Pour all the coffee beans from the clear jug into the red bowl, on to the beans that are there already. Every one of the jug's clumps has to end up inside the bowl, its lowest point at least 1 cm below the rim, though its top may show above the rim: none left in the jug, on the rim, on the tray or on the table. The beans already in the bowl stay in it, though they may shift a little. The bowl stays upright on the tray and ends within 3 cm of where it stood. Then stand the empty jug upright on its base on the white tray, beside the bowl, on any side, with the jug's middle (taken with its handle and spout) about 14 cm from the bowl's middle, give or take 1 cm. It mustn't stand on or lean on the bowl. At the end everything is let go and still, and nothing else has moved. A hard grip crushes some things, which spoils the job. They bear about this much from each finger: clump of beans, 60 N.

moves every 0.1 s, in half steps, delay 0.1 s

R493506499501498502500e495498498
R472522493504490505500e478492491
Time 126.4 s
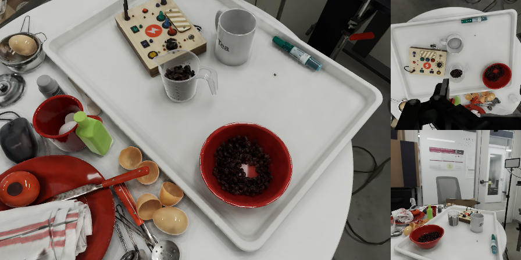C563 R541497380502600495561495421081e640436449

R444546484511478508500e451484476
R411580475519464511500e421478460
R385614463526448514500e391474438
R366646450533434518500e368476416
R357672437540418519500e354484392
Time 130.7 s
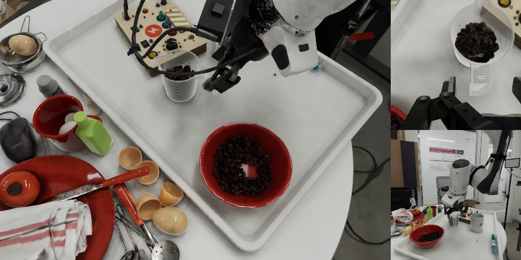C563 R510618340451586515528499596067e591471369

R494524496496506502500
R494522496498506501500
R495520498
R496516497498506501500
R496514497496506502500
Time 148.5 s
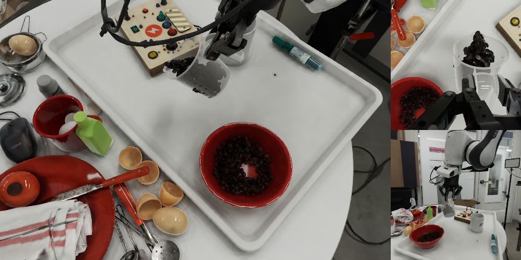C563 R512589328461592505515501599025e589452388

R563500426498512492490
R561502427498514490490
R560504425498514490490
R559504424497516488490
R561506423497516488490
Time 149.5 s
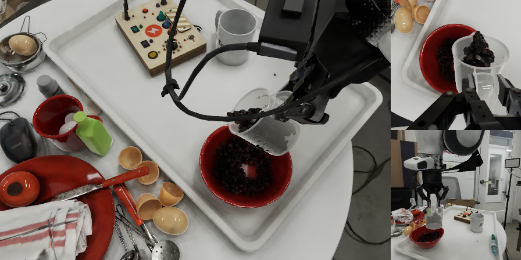C563 R535589300475597507534501594025e593457380

R550510414490526474490
R538512420485530467490
R526514428482532462490
R505514449479530459490
R490514465475528456490
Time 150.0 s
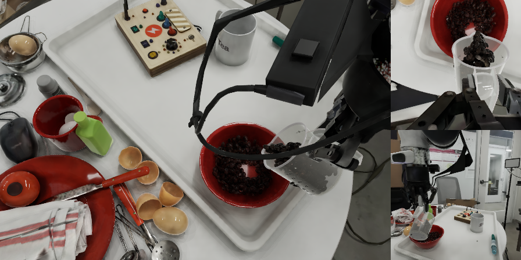C563 R543590287494600502551501586025e589461378

R476514487471522456490
R469512499468518455490
R466510507467512458490
R467508509466508461490
R470508507469502466490
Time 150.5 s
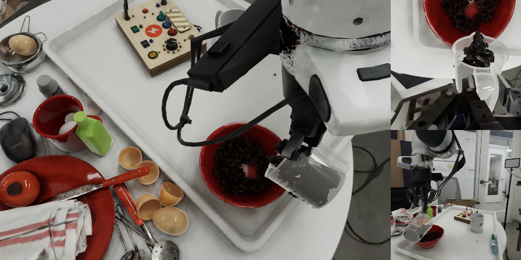C563 R537592289520597485563499577025e577465383

R477508507471500472490
R482506504475498474490
R487504501476496476490
R487502501476496478490
R485502501476496478490
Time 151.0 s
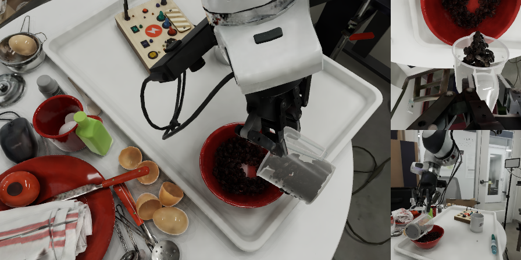C563 R533593292535589472564499577025e567469390

R482502504477498480490
R480500505477498480490
R480500505476498478490
R480500505476498478490
R479500503476498478490
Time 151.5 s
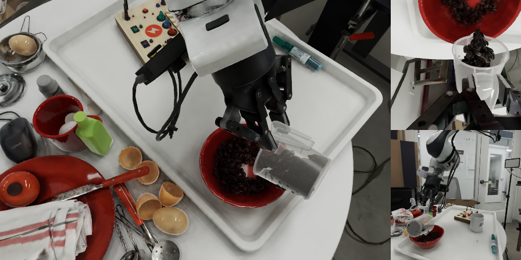C563 R530594294546581464564498577025e560474395

R481502502477498480490
R482502500478498482490
R484502499477498484490
R484502499477500484490
R486502498481500487490
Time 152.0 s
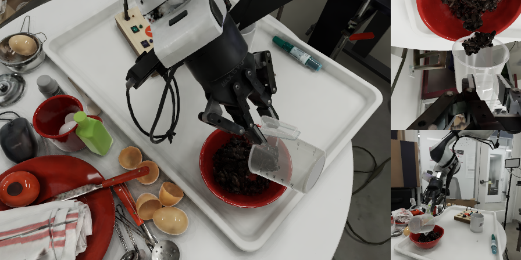C563 R528595296555572457563498577025e555479399

R488500497485500492490
R493500494489500494490
R497498493490498498490
R498496492490498498490
R497496495491498500490
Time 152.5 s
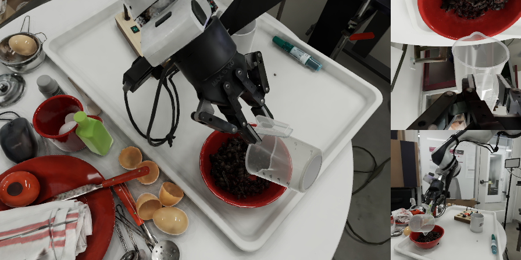C563 R527595296557568454563499577025e553482401

R496498497493500499490
hold
hold
hold
hold
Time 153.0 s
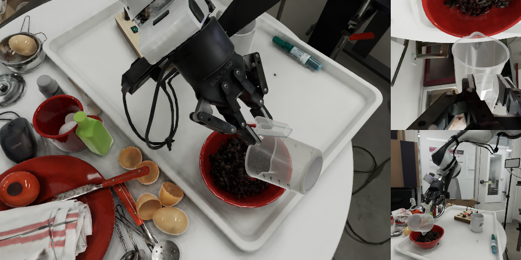C563 R526595296558566452563501577025e552483401

hold
hold
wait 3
R508496494509500509490
R516494488516498519490
R526490481526496532490
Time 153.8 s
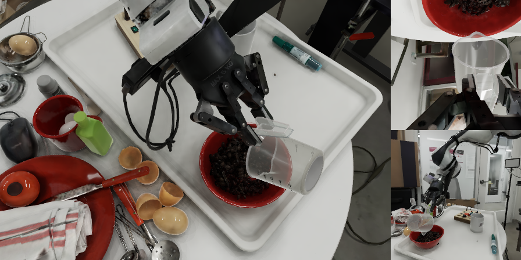C563 R527595295557567452563502578025e554482399

R534488479536494545490
R540486486542492551490
R539482495543490555490
R536484510542490556490
R530488521539488555490
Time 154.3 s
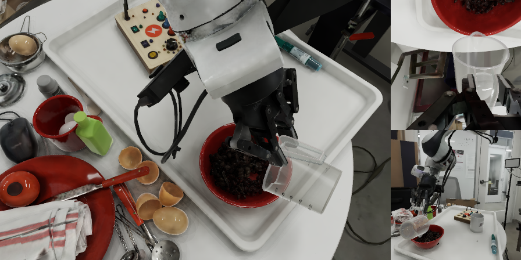C563 R535593287541586471556501583025e564474390

R528492531534486555490
R526494536533486555490
R526492541528484555490
R527488543526482556490
R529482548524480555490
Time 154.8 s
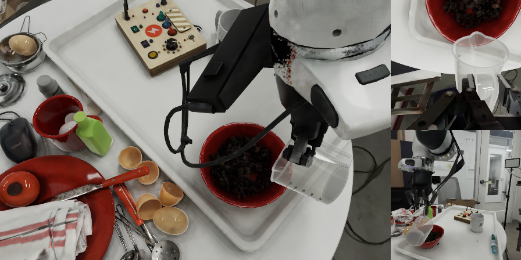C563 R542594289516598493545500589025e579465382

R531478552522480556490
R534474557517480556490
R535474561515478555490
R536474567512478554490
R538476571509478553490
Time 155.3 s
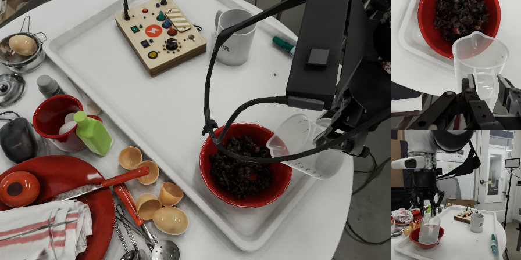C563 R548593297483598508530498595025e594458379

R539478573507476552490
R540480572504476551490
R540484572501476550490
R542488571499476549490
R541494569499478549490
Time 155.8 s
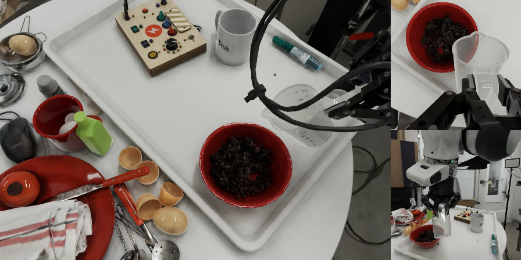C563 R553592309450586510516497599025e608453379

R540500567498478547490
R535510565497480550490
R528518560497480550490
R522536552496482553490
R516552543496484553490
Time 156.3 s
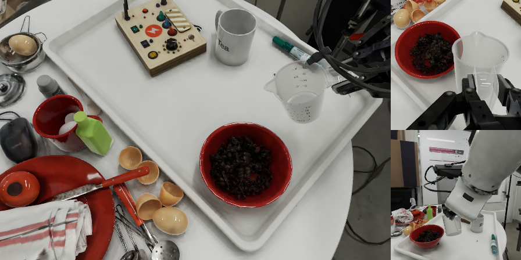C563 R558595321424565504503498600025e620454376

R509570529496486553490
R506578517494488549490
R501566502493490537490
R498560486493492528490
R495552476493492519490
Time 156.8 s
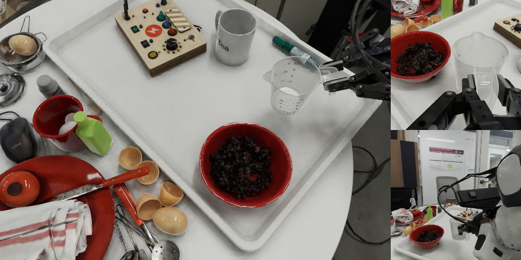C563 R559607327409542501500497600025e630467365

R494546474493494514490
R498542477494494510490
R501536479494494505490
R506530484495496503490
R507522486494496501490
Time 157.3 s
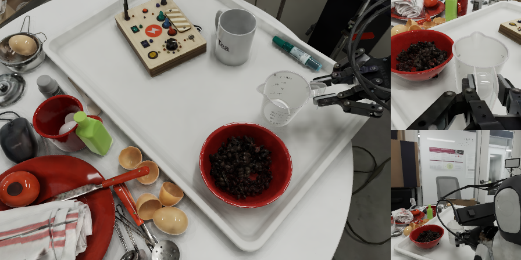C563 R557614325407536499499498600025e634477359

R507520488494496501490
R508520489494496501490
R507518492496496500490
R508518494496496500490
R509518496495496498490
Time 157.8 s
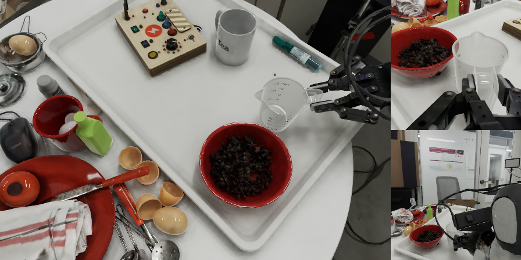C563 R557616324406535499498498600025e634480358

R511514495495498498490
R511512495495498498490
R511508495495498498490
R510508498495498498490
R511506499
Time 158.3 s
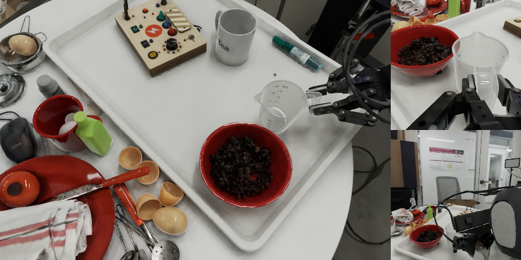C563 R557617323406535499498498600025e634481357

R511506499
R509506500
R504504500
hold
hold
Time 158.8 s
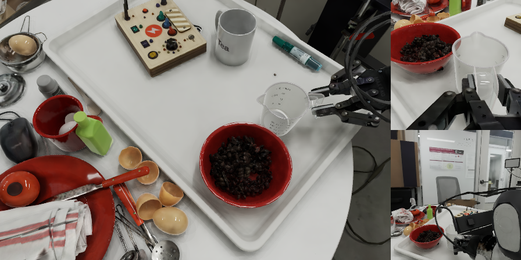C563 R558618323406535497497500600025e634482357

hold
hold
hold
hold
hold
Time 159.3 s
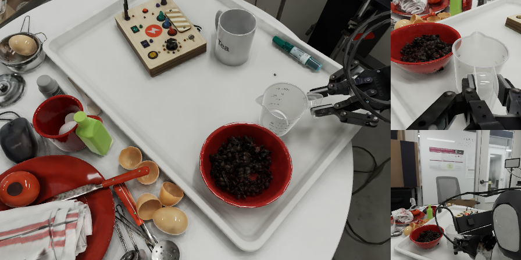C563 R558618323407535497497500600025e634482357

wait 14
R500494500
R499490498
R498490496
R497492493
R495500494
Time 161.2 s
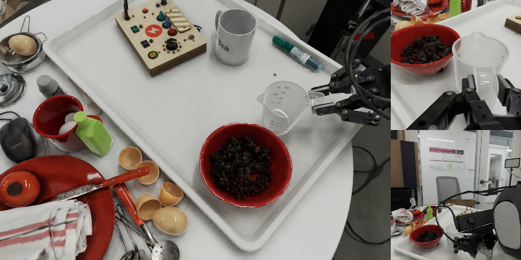C563 R558617323407535497497501600025e634481358

R496508495
R494508496
R494508496
R494508496
R494508496
R494508496
R494508496
R496508495
R497508495
R497508495
R498506496
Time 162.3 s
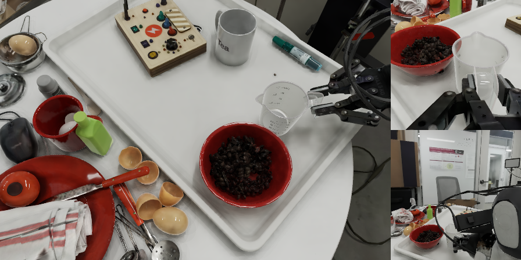C563 R557617323406535497497501600025e634481357

R499504498
hold
hold
hold
hold
R500498500500500500540
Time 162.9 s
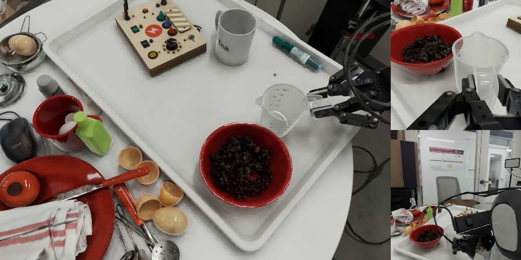C563 R557618322406535497497500600025e634482357

R501498502500500500540
R503498501500500500540
R503498501500500500540
R516480501499500498540
R530462503499500498531
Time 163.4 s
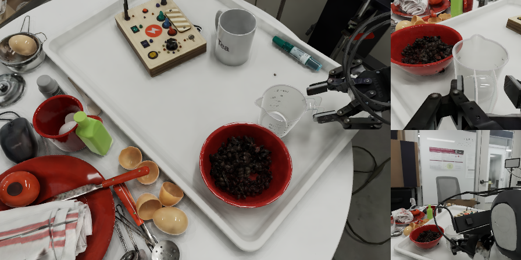C563 R557618322406535497497500600058e634481358

R544440508500500500523
R554420517500500500515
R558406530500502500506
R556398540
R549406543
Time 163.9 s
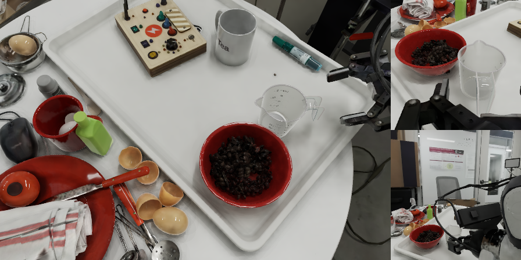C563 R564609321407536495495501600082e636473362

R541414545
R527438538
R517458532
R510474526
R508482521
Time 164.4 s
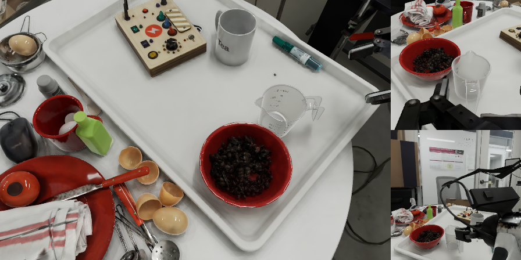C563 R568600325407536495495501600082e637464368

R507486514
R506490508
R504494503
hold
hold
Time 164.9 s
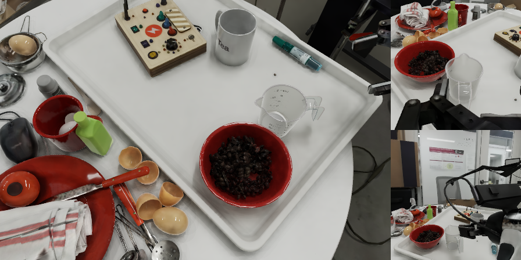C563 R569598327407535497497501600082e637462370

hold
hold
hold
hold
hold
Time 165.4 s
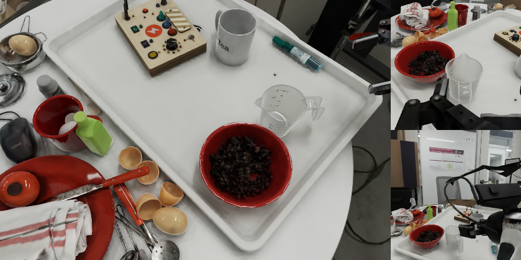C563 R569598327407535497497501600082e637462370

hold
hold
hold
hold
hold
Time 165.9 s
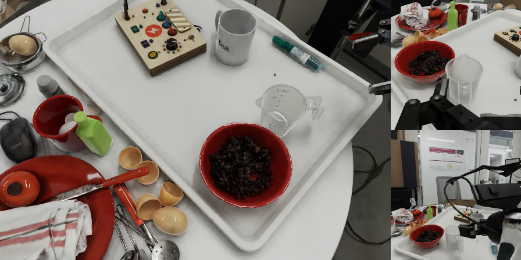C563 R569598327407535497497501600082e637462370

hold
hold
hold
hold
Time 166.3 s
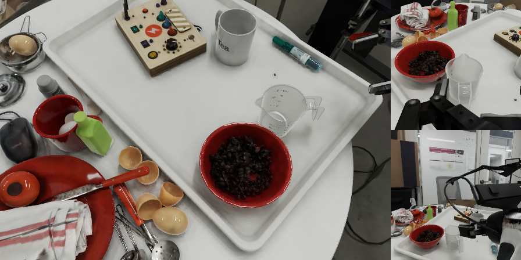C563 R569598327407535497497501600082e637462370

hold
hold
hold
hold
hold
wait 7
done
